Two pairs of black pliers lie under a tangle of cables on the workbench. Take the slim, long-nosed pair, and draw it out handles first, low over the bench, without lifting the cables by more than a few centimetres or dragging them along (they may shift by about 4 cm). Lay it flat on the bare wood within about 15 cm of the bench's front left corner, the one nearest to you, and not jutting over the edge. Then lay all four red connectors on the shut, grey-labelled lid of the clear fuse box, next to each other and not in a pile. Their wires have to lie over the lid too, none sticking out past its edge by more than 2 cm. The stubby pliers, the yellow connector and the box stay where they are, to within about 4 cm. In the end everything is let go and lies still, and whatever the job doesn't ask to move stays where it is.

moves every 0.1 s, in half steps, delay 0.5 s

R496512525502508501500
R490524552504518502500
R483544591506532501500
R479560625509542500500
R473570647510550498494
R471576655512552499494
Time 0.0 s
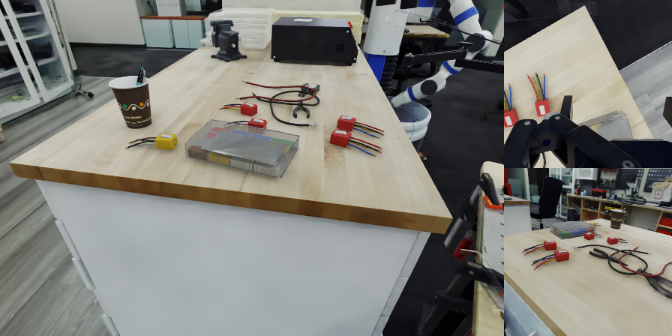C534 R547509354507598482435491425088e655431328

R470578658513554498494
R470578658513554498500
R470576658511556497500
R465574658512556495500
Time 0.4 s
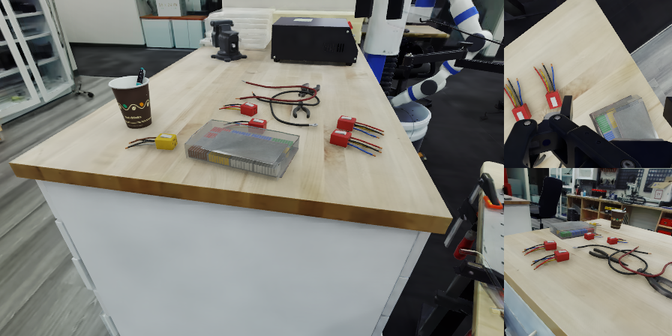C534 R544515365503599483425491435087e652431330

R462576659512556495495
R461582658512556495495
R463594650510556494494
R464606644511556492500
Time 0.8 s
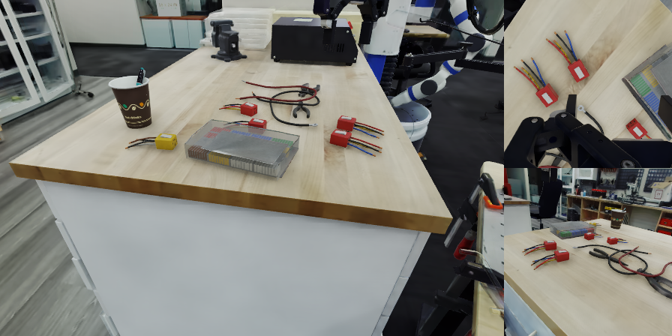C534 R541527388498599488410493457081e643431336

R470612615509550491500
R472614590508544493500
R479594557505528496500
R483572536504516497500
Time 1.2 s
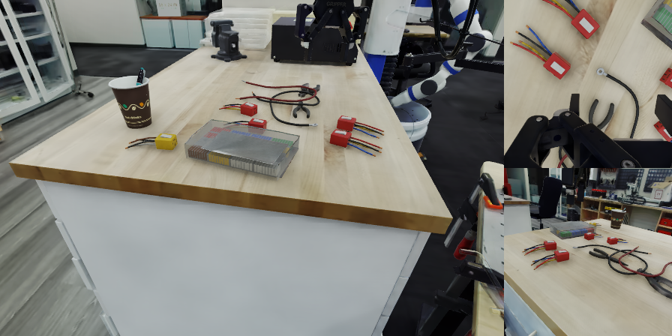C534 R537539409497600494401496483075e631433347

R489538524504508497500
R492512519505504498500
R495496518505504498500
R496490516
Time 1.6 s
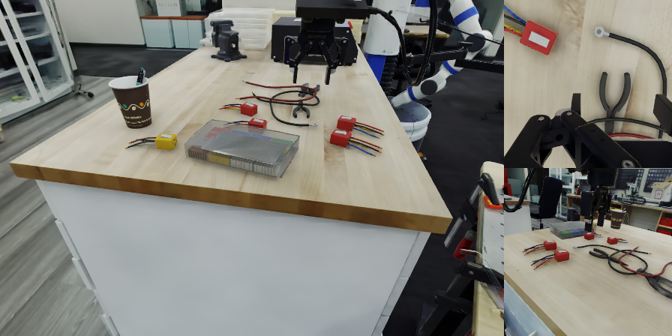C534 R534556424499600498400499507073e620438358

R497490514
R498492512
R500494509
R502498505
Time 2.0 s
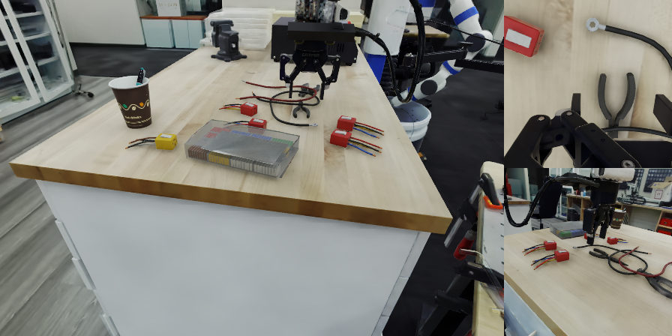C534 R533564426500600498401500512073e616441363

hold
hold
hold
hold
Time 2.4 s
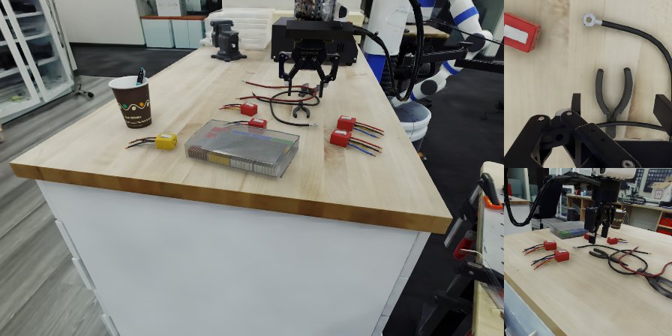C534 R533563427500600500401500513073e616441363

hold
R497522501498498499500
R494544503498496499495
R492560507500496500494
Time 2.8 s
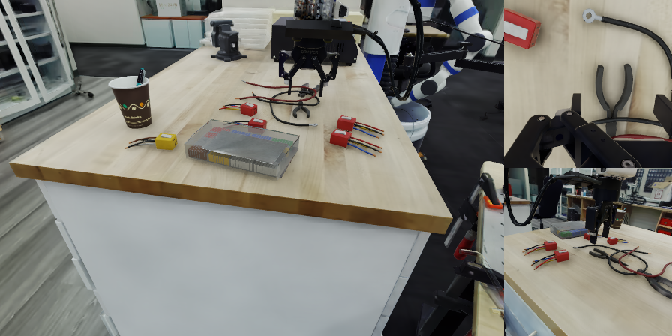C534 R533563428500600500401500513073e615441363

R488570510502496501495
R488560510
R491548509
R492526507
R494510508
R494500508
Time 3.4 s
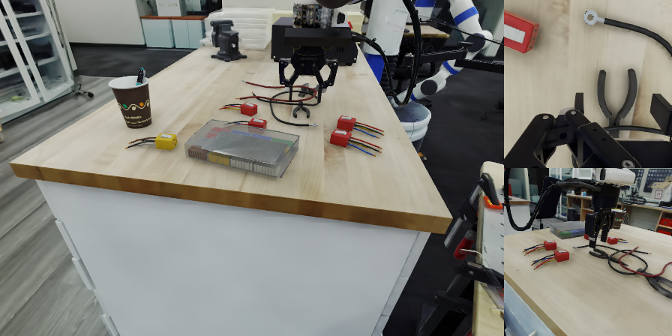C534 R533568428501600499401501513068e614443364

R494498506
R494498506
R495500504
R496500503
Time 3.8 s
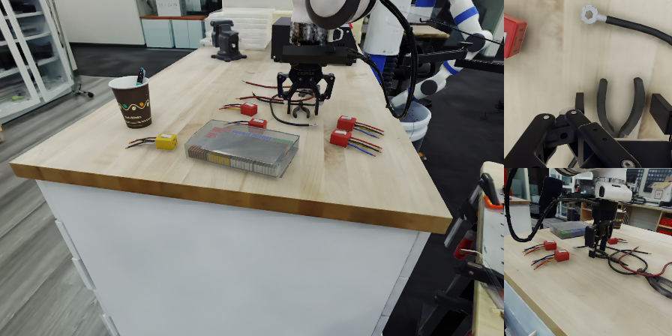C534 R533576428502600499401502512067e610445367

hold
hold
hold
hold
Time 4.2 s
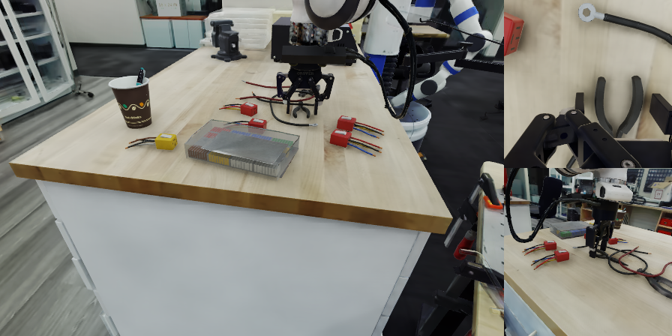C534 R532576429501600500401501512067e610446367

hold
R503502499497498501460
R503500499497498501460
R503500499497500501460
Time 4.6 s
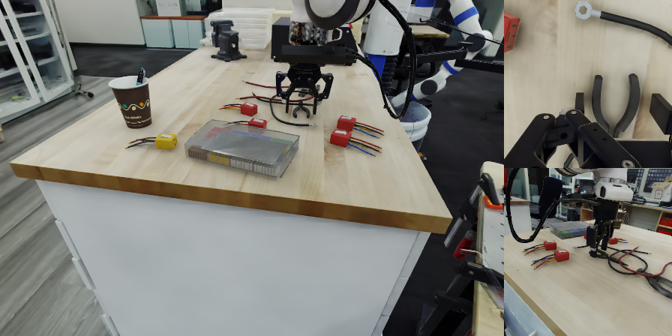C534 R531575429500600501401500512067e610446367

R501500498499500502460
R501500498499502502460
R501500498499502502460
R501500498499502502460
hold
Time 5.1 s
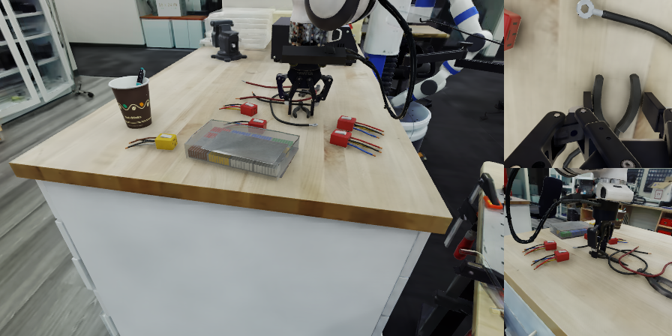C534 R532576429501600500401500510050e610446367

hold
hold
hold
R501488482491500500490
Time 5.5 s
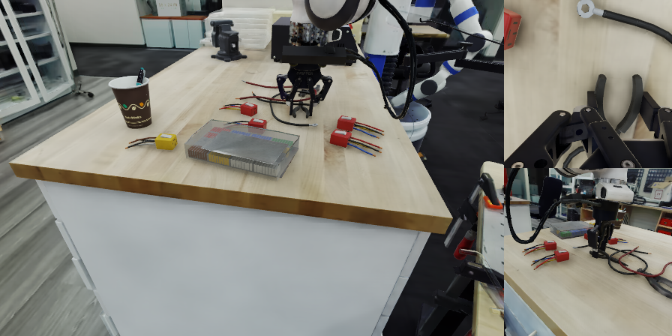C534 R532576429500600501401500510046e610446367

R499476468483500502490
R495470441477498501490
R496462418476498498490
R493464403483498498490
R492466396490498497490
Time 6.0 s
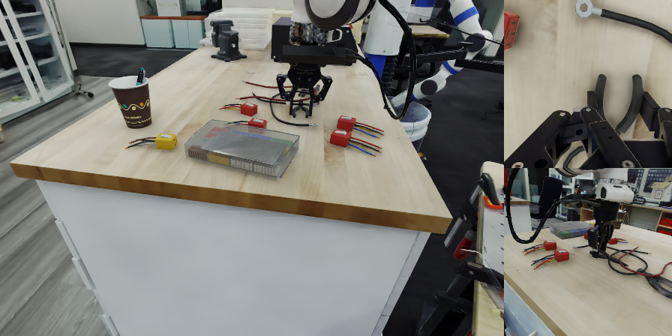C534 R531576429500600500401500511046e610446367

R498466390499498497490
R501464387505500496490
R518446378514514494490
R536428374523526494490
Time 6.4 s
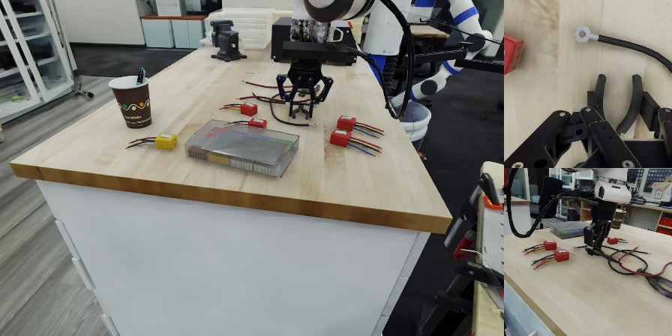C534 R530575423498600491401499512046e611445367

R567432363523538494490
R589442355521544495490
R605458350515548497490
R612472351513550498490
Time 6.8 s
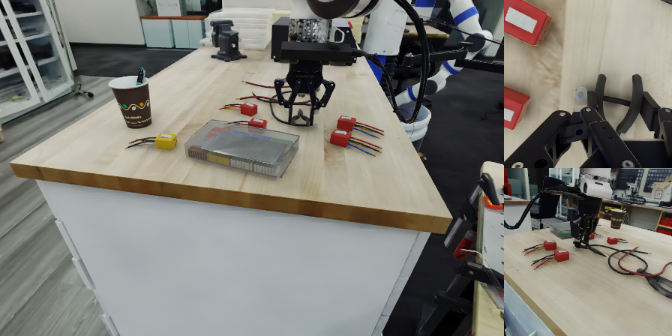C534 R529573408499599488401500511046e614442361

R611478353512552499490
R605482350508554502490
R598490355507552504490
R593496361507550504490
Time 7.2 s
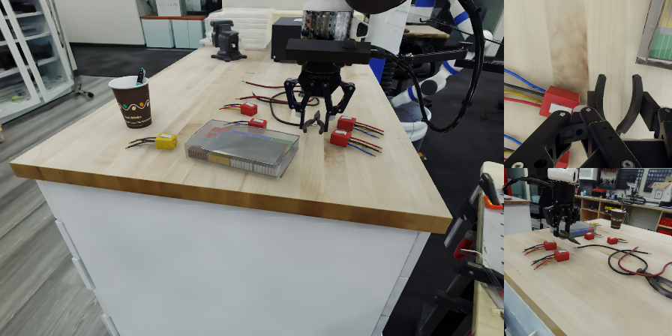C534 R535567387500600495404502528046e623435348

R572514396507538504490
R551530425507526504490
R525532461504516505490
R508532481501510503490
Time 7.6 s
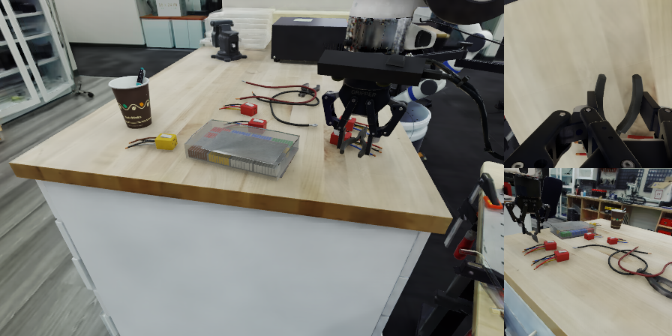C534 R550567364502600497414503551046e638431336

R496518491501508503490
R487508491
R485500490
R485496490
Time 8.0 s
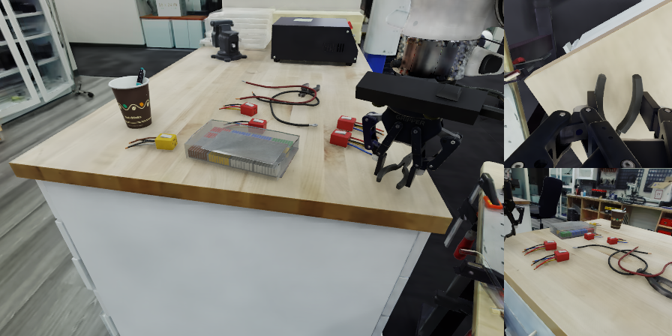C534 R561571348501600500423501564046e648431328

R485494490
R485494490
R486494492
R488494493
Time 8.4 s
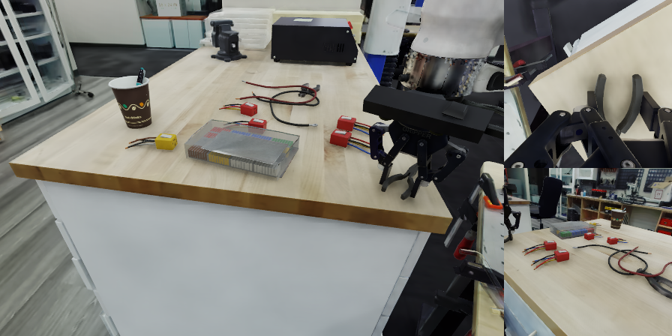C534 R563575347500600500425500566046e647431328

R491496495
R496500495
hold
hold
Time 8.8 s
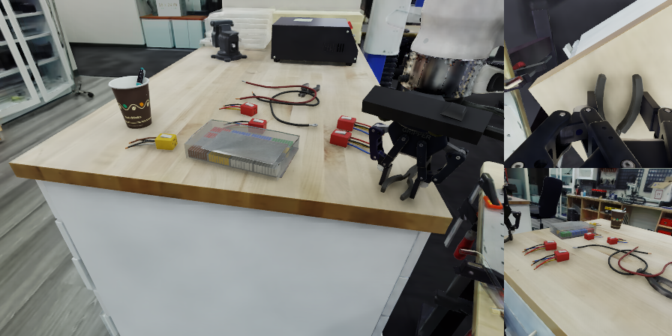C534 R563575347500600501426500567046e647431328

hold
hold
hold
hold
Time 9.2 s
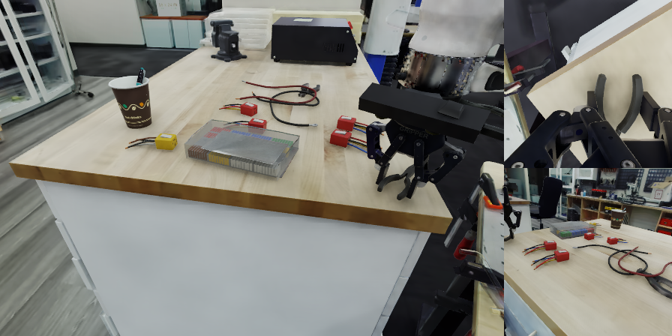C534 R561574346499600500426499568046e647431328

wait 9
R501502503
R501506503
R500508500500500500516
R500508500500500500516
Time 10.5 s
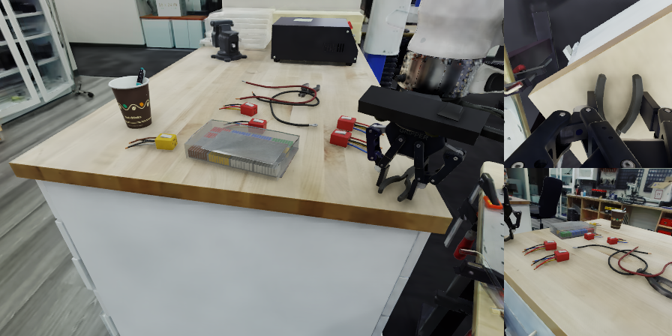C534 R561575346500600500426500567046e646431328

R500502500500500500516
R500496500500500500509
R499468506
R498440512
R491432534499470502500
R489434551501440503500
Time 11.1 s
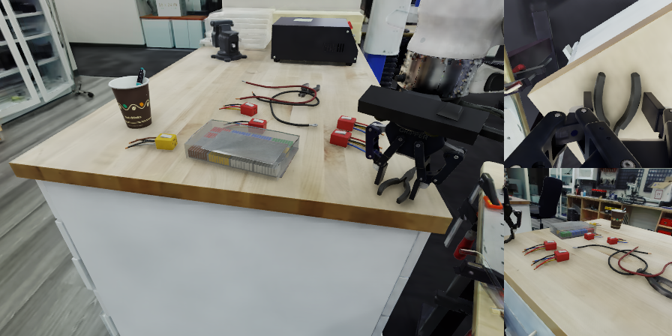C534 R561574346500600500426500567058e646431328

R487452566499416502500
R486468572500406500500
R482482572498400499500
R478490570498398499500
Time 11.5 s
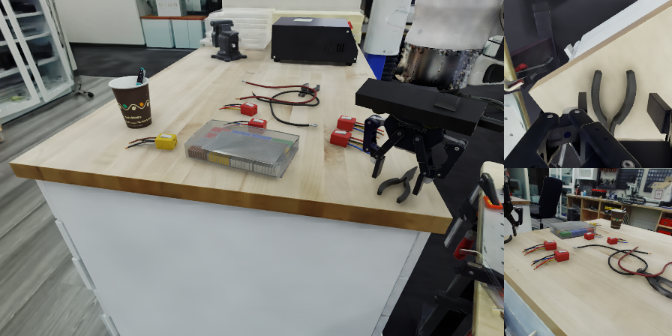C534 R560571347501600500426501567062e648431328

R475500568496396498500
R472506569497396496500
R471510571497396496500
R468512572497396496500
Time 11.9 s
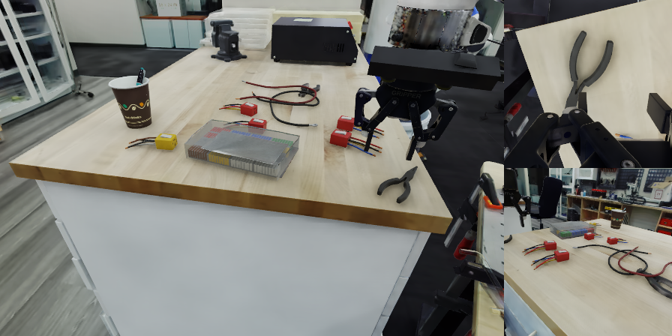C534 R558562357500600501406499535062e653431329

R467512573497396496500
R467514573497396496500
R467518573497400496500
R467522573499406497500
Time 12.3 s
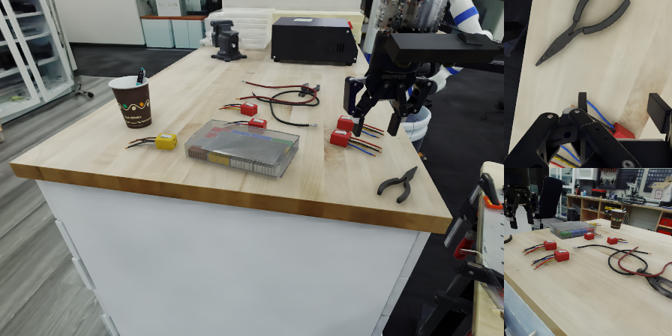C534 R555560369499600502401499485062e650431333

R472540553499434497500
R478556533499460497500
R482550513499478497500
R482538504500486500500
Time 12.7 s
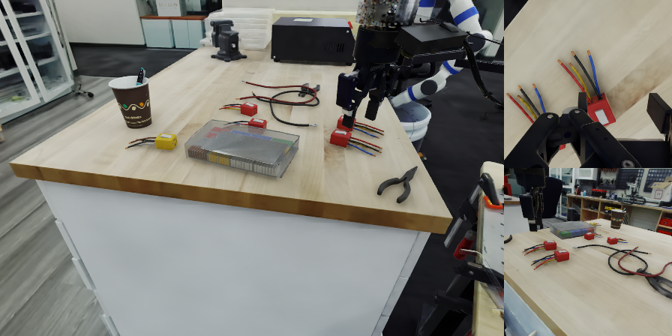C534 R552559381499600501420500439062e644430338

R483524502501490503500
R484514500502492505500
R486510501502492505500
R487510500502494505500
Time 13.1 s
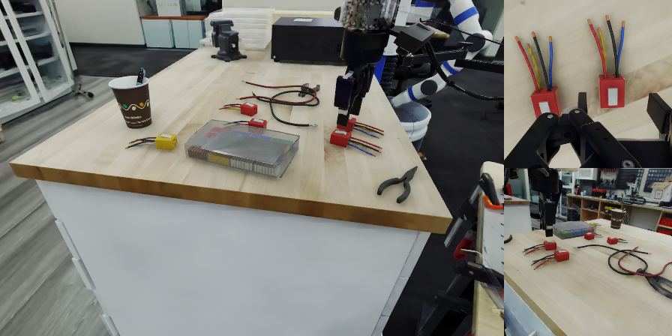C534 R550563389501600500442500419062e637431343

R491510500500496504500
R495510497
R499506497
R500504496
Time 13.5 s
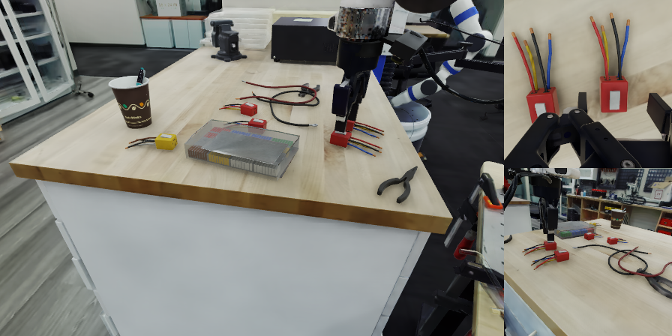C534 R549565389502600500444501417062e634432344

R500500496
R500498496
R502498496
R502498496
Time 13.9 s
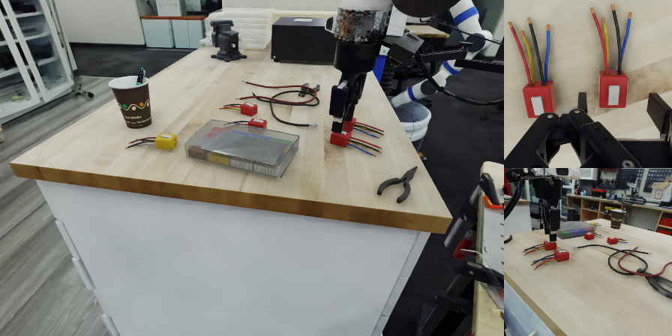C534 R548566390501600501446501416062e633432345

hold
hold
hold
hold
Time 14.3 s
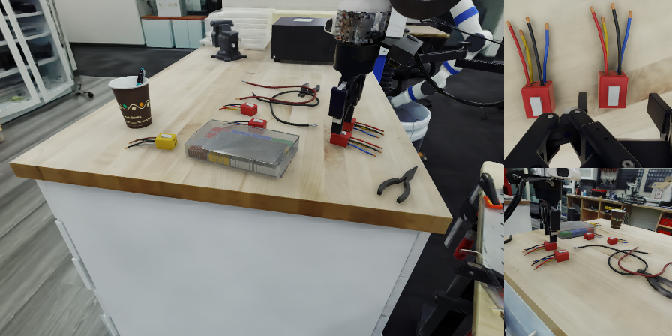C534 R548567389500600500446500416062e632432345

hold
hold
hold
hold
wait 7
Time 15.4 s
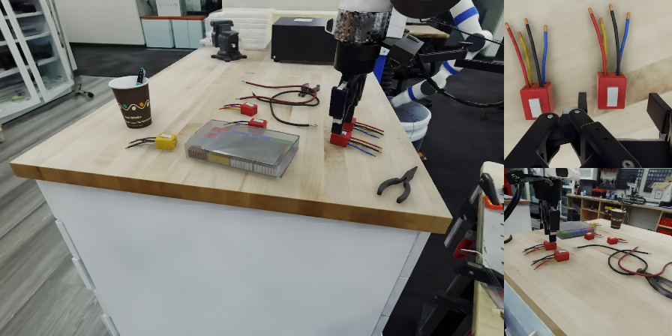C534 R548567389500600500446500416062e633432345

R502516501501498498500
R504530502501496498500
R503538504
R500544504
R497542505501498498490
R494536506501498498490
R494526508500498500485
